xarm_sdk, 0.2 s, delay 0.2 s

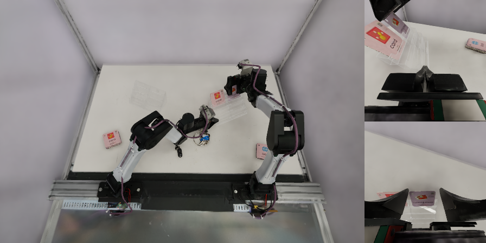R 520 -240 136, 82 39 -41, 42 -91 -1, 90. L 354 -153 41, 42 -90 -7, -91 -42 -2, 0. Camera -179 11 941, 50 2 -87, 2 -100 -1
right.set_servo_cartesian([519.6, -240.2, 135.6, -178.5, -65.5, 23.7])
right.set_gripper_position(842)
left.set_servo_cartesian([354.4, -153.2, 41.0, -162.9, -85.7, -82.1])
left.set_gripper_position(0)

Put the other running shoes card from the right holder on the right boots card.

right.set_servo_cartesian([512.6, -243.3, 126.1, -178.9, -64.7, 24.0])
right.set_gripper_position(850)
left.set_servo_cartesian([352.3, -149.7, 23.6, -180.3, -82.6, -64.7])
